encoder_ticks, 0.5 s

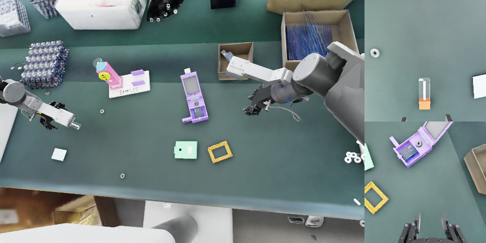R joints 93 71 -115 -94 47 27 45, 430 -280 113, 18 38 -91, 91 -42 0, 37. L joints -79 69 102 -89 12 5 -69, 407 425 64, 5 17 -98, -94 34 1, 70. Camera 152 -204 737, 33 19 -92, 6 -98 -18
3111,2859,739,978,2579,2359,2555,37,1148,2832,3210,1036,2186,2100,1258,70

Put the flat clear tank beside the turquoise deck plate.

3111,2859,739,978,2579,2359,2555,37,1156,2827,3215,1034,2187,2112,1274,42
